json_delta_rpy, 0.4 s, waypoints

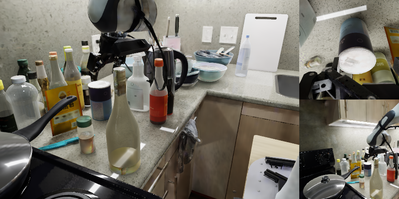R 648 -114 179, 35 -6 -93, 21 98 1, 87. Camera 159 469 422, 43 -81 -41, -88 -47 0

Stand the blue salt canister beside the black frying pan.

{"arm": {"position": {"x": 17.2, "y": -11.3, "z": -4.0}, "rotation": {"roll": -0.6, "pitch": 0.0, "yaw": 0.1}, "grip": 1.00}}
